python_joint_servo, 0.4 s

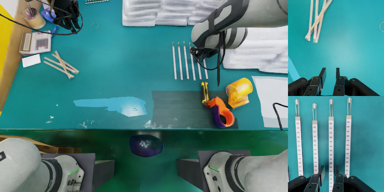R joints 10 28 -7 -126 9 155 -4, 554 -320 20, 2 0 -100, -3 -100 0, 25. L joints 44 12 -51 -117 11 124 -83, 569 280 235, 1 0 -100, 93 -37 1, 24. Camera 67 -1 704, 37 -1 -93, -2 -100 0
right.servo_j([0.170, 0.490, -0.117, -2.200, 0.156, 2.700, -0.064])
right.gripper.move(0.025)
left.servo_j([0.769, 0.215, -0.898, -2.045, 0.190, 2.161, -1.441])
left.gripper.move(0.024)

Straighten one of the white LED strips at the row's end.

right.servo_j([0.222, 0.238, -0.153, -2.287, 0.081, 2.526, 0.017])
right.gripper.move(0.024)
